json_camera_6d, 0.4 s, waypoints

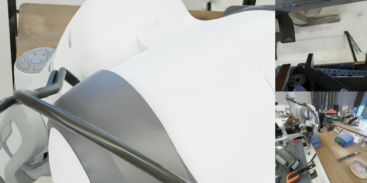R -175 171 856, -7 65 76, -100 -4 -5, 90. Camera 859, 17 -45 -87
{"arm": {"position": [-0.175, 0.171, 0.856], "rotation": [0.000, 0.758, -0.652, -0.998, -0.045, -0.052], "gripper": 0.090}}

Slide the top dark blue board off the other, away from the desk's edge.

{"arm": {"position": [-0.174, 0.150, 0.870], "rotation": [0.057, 0.773, -0.631, -0.998, 0.033, -0.050], "gripper": 0.090}}
